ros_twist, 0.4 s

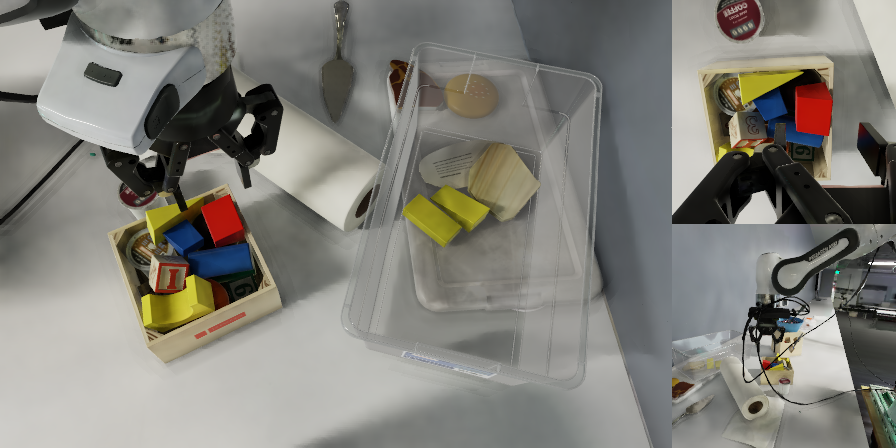R 567 52 134, -3 -1 -100, 94 34 -4, 56. Camera 659 -220 570, 4 46 -89, 100 -8 0

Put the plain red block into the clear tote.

twist: {linear: {x: 0.001, y: 0.000, z: 0.000}, angular: {x: 0.00, y: 0.00, z: 0.00}}
gripper: {position: 0.056}
